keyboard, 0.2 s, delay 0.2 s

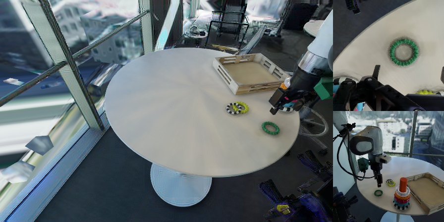R 417 403 393, 1 100 -2, -98 1 -20, 87. Camera 502, 1 72 70, 100 -1 0

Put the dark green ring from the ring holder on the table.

-
